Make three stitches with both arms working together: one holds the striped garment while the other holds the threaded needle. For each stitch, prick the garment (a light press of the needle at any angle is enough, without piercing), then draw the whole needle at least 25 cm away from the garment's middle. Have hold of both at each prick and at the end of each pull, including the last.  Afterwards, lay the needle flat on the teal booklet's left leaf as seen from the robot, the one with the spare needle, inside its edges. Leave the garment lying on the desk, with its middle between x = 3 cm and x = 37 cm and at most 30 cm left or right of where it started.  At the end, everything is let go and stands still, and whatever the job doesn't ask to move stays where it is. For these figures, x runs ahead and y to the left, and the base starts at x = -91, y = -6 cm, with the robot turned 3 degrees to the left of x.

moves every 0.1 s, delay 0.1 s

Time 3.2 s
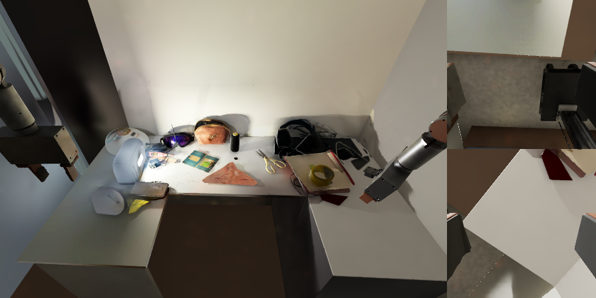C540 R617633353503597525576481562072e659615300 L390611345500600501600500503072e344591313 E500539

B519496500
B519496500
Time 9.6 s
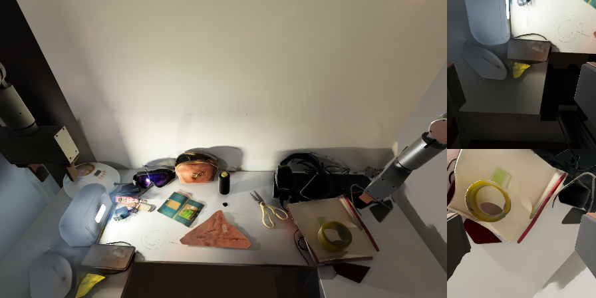C540 R617633353503597525576481562072e659615300 L390611345500600501600500503072e344591313 E500539

B519495500
B519495500
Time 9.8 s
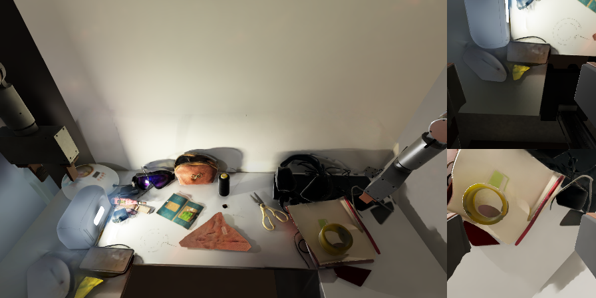C540 R617633353503597525576481562072e659615300 L390611345500600501600500503072e344591313 E500539

B518495500
B518495500
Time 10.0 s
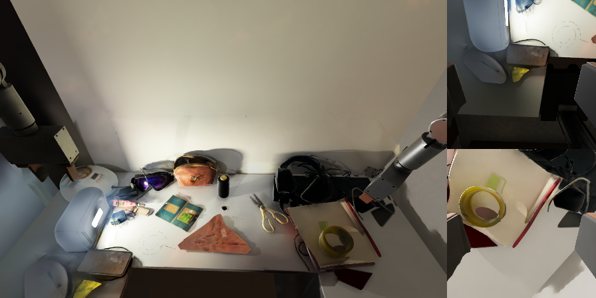C540 R617633353503597525576481562072e659615300 L390611345500600501600500503072e344591313 E500539

B514496500
B509498500
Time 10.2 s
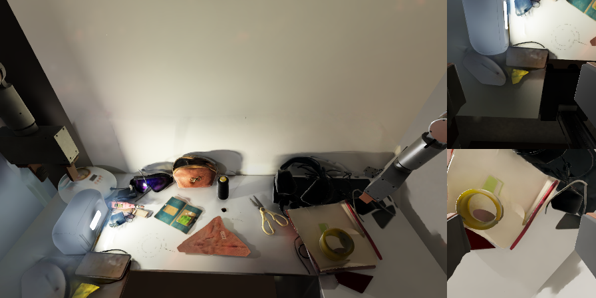C540 R617633353503597525576481562072e659615300 L390611345500600501600500503072e344591313 E500539

hold
hold
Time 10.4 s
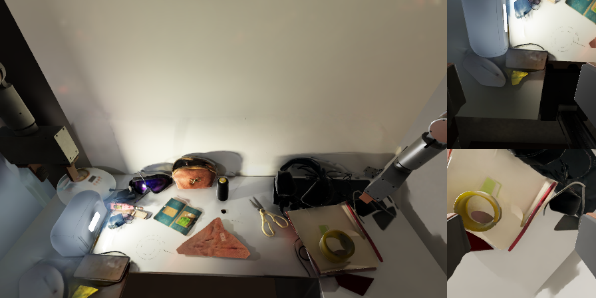C540 R617633353503597525576481562072e659615300 L390611345500600501600500503072e344591313 E500539

hold
hold
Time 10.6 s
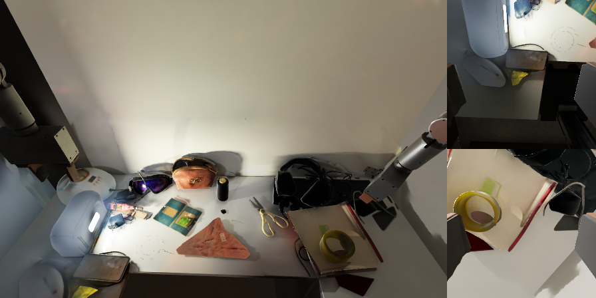C540 R617633353503597525576481562072e659615300 L390611345500600501600500503072e344591313 E500539

R494502500500500500467 L505503499500502500460
R488504499500500500467 L510508499500504500460
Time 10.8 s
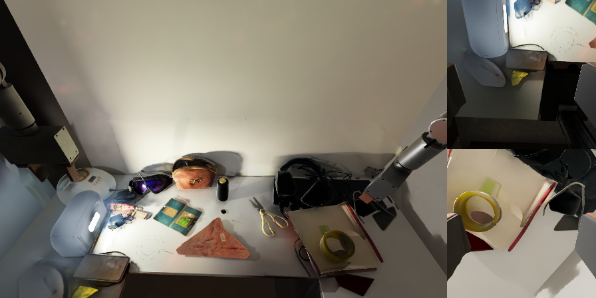C540 R616634353503597525577482562053e658615300 L391611345500600501600500502051e345591314 E500539

R476508496499500500486e494496507 L521518497500510500474e497496500
R467512494498500500500e490496510 L530526495500515500489e497495501
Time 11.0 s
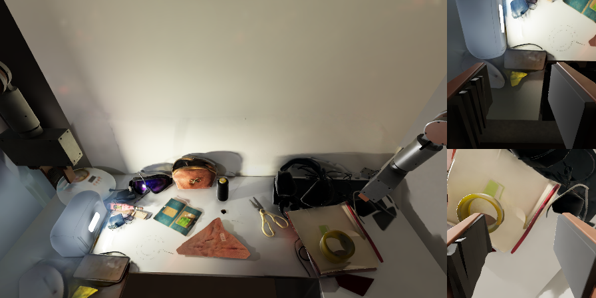C540 R611636352503597524577482561041e656615301 L396615345501600501600499495030e345591314 E500539

R457516493497500500500 L532534494500521501500
R447520493497500501500 L537540494500527501500
